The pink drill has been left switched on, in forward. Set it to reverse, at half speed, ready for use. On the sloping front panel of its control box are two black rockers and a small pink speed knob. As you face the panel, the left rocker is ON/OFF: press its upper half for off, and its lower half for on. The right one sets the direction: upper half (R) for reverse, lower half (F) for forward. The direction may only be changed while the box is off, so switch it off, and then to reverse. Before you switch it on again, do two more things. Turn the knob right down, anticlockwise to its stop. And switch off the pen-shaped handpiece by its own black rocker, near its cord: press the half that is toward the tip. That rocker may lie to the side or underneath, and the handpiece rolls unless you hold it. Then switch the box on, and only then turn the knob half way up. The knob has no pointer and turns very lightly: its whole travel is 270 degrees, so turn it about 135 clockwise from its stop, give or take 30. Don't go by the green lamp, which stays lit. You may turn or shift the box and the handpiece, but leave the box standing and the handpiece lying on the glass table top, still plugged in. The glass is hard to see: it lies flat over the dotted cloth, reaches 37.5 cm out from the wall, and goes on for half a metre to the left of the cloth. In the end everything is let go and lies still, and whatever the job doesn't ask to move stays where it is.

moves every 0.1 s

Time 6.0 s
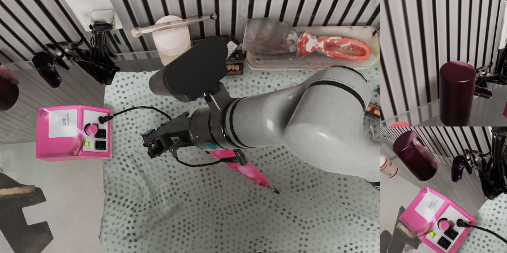C578 R473665281438579507566546559000e566614247 L398661279535557574591499459066e419618203

R480500497490512494500e478489522
R482502498491512493500
R482502498491513493500
R480502495490512494500
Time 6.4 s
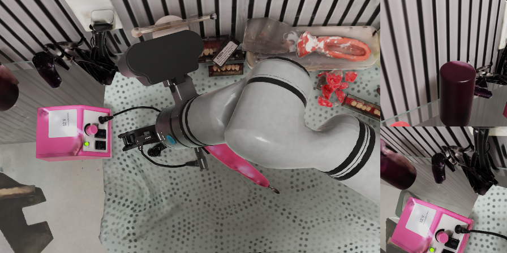C578 R467666282448585507581546537000e556611254 L398661279535557574591499459066e419618203

R481504495490512494500e473483518
R487502495494507496500e488483519
R490501498496505497500
R494505502494508496500
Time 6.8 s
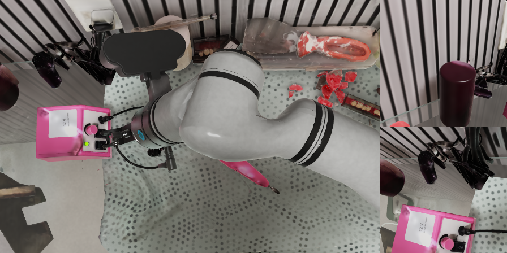C578 R463668281454589504588544520000e549605259 L398661279535557574591499459066e419618203

R491505498494507496500
R491503495496504498500e491486512
R493503495496503498500e496484513
R497503502497504497500
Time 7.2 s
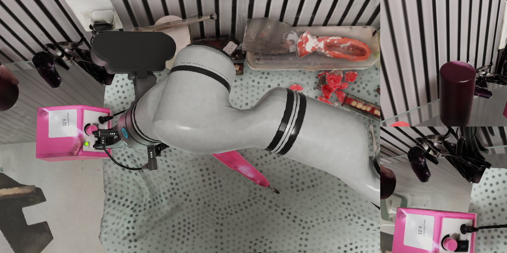C578 R461670280458591501590541510000e545601263 L398661279535557574591499459066e419618203

R498503503497505497500
R495503498496504498500
R494504494496504498500e493487508
R495503494497503499500e497485510
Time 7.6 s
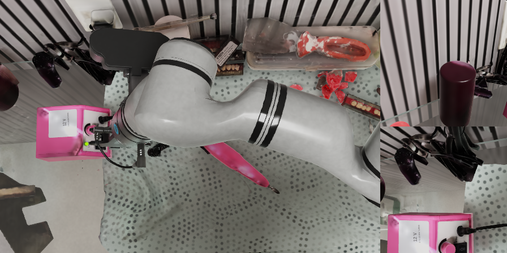C578 R460671280461592499592539502000e542598264 L398661279535557574591499459066e419618203

R498500501
R500500504
hold
hold
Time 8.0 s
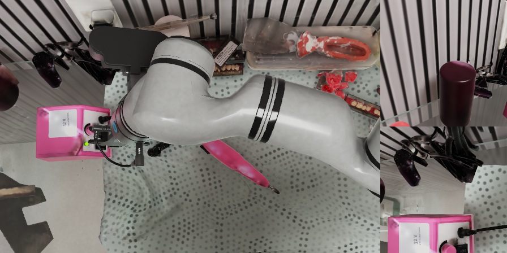C578 R459671280461592499592539501000e542596266 L398661279535557574591499459066e419618203

hold
R495504500
R490509499
R487510496
R486509494e488491502
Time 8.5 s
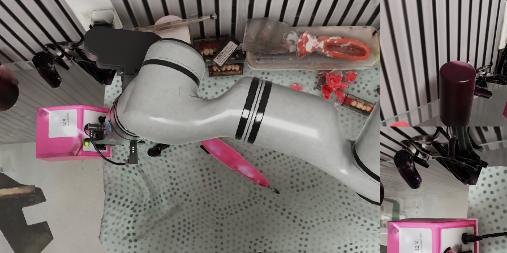C578 R456675281462592500592538501000e539595265 L398661279535557574591499459066e419618203

R490506495e491488505
R494502499
R498501503
R498502500
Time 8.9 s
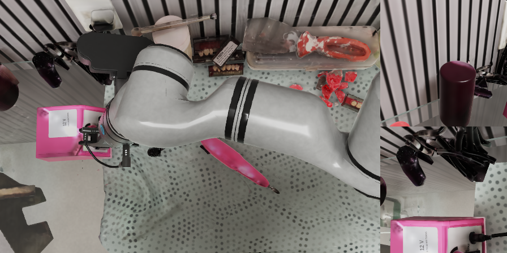C578 R454676281461592500592539501000e537593266 L398661279535557574591499459066e419618203

R497501498e496491504
R496501497e496489505
R496499500
R496499501
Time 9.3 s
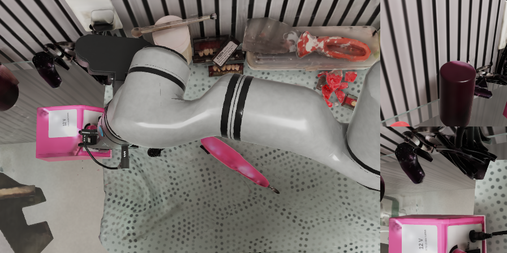C578 R454676280462593499593538501000e537590268 L398661279535557574591499459066e419618203

R499497501
R502495502e505491507
R505497506e504489507
R504498510
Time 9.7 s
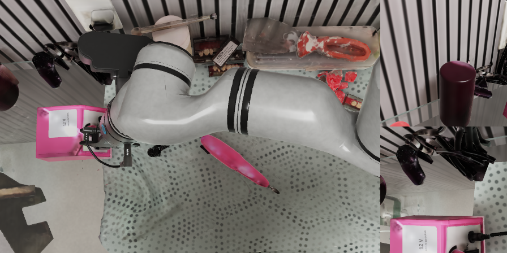C578 R455675281461592499592539502000e538588269 L398661279535557574591499459066e419618203

R502499509
R501500505
R500499505
R499499505e496492503
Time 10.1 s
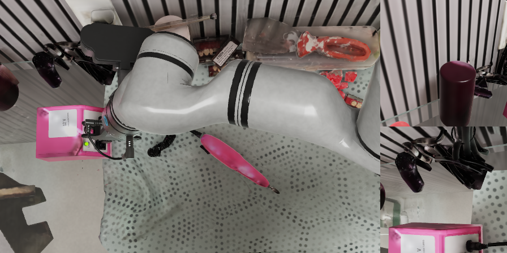C578 R455675283461592499592539501000e538587270 L398661279535557574591499459066e419618203

R499499505e495491503
R499499506
R499499504
hold
